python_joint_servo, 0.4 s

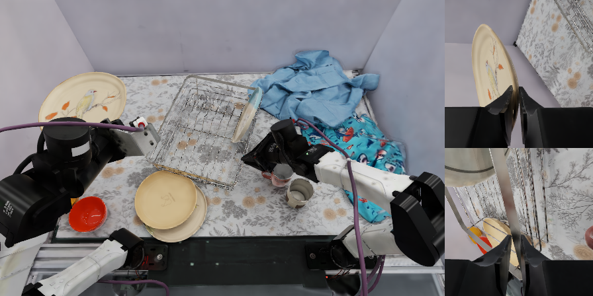R joints 36 80 45 -8 -7 75, 273 -39 117, 51 52 -69, -37 -59 -72, 11. L joints -31 46 81 -62 -22 56, 207 284 381, 90 -10 -42, -43 -35 -83, 7. Camera -128 22 849, 52 2 -86, 0 -100 -2
right.servo_j([0.626, 1.401, 0.783, -0.143, -0.126, 1.316])
right.gripper.move(0.011)
left.servo_j([-0.548, 0.803, 1.414, -1.086, -0.375, 0.974])
left.gripper.move(0.007)

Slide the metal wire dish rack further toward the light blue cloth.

right.servo_j([0.614, 1.358, 0.751, -0.200, -0.170, 1.343])
right.gripper.move(0.000)
left.gripper.move(0.000)
